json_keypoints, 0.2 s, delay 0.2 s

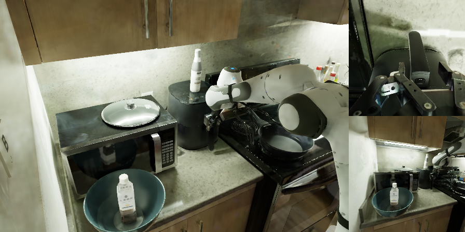R 718 -244 167, 24 -4 -97, 17 99 0, 60. Camera 45 566 827, 67 -55 -50, -63 -77 0
{"arm": {"points": [689.2, -239.3, 283.3, 711.4, -283.9, 167.0, 724.7, -205.1, 166.8]}}

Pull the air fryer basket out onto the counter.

{"arm": {"points": [717.6, -239.7, 241.3, 735.6, -285.6, 124.8, 750.3, -206.9, 123.6]}}
